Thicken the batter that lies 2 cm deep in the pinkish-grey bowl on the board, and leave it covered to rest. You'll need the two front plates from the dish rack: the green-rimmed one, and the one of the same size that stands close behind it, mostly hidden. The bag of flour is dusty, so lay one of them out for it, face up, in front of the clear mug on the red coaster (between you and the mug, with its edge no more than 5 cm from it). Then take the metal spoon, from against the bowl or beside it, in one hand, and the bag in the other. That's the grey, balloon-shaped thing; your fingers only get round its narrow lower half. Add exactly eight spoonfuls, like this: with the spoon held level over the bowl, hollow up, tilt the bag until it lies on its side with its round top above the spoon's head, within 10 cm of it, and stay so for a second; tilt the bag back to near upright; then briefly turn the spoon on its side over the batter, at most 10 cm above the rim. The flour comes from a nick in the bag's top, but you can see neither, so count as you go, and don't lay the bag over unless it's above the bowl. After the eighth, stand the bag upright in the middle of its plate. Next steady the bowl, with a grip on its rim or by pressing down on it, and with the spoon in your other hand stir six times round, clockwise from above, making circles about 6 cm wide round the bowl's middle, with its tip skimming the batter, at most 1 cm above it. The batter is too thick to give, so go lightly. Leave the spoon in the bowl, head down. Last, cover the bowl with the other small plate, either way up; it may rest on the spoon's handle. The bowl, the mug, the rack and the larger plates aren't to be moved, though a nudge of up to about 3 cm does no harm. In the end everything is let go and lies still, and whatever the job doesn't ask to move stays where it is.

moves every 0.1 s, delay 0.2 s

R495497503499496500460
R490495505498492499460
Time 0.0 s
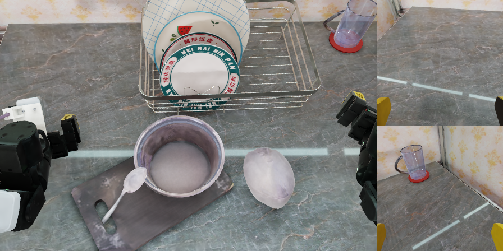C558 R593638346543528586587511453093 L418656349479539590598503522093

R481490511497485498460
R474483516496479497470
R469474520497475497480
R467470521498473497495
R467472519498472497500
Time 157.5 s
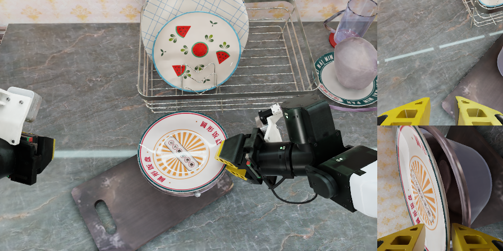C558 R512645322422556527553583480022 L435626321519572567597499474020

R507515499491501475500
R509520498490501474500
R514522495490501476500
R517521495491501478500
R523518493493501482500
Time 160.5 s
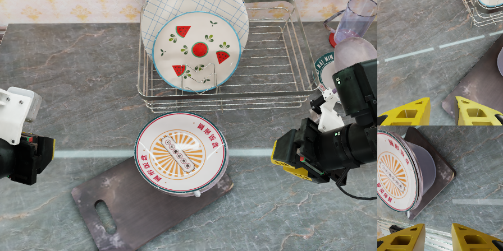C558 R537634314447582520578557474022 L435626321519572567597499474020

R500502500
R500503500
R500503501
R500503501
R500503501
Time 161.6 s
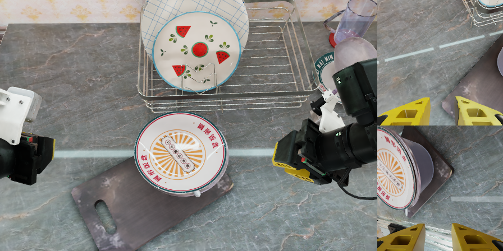C558 R537634313447583517578556473022 L435626321519572567597499474020

hold
hold
hold
hold
hold
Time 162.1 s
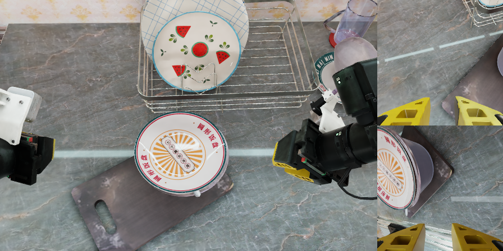C558 R537634313447583517578556473022 L435626321519572567597499474020

hold
hold
hold
hold
hold
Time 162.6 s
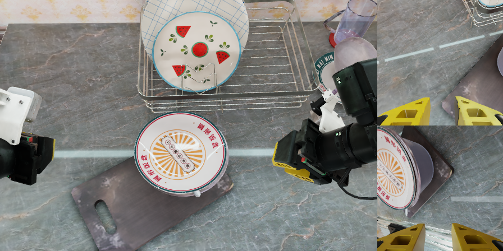C558 R537634313447583517578556473022 L435626321519572567597499474020

done
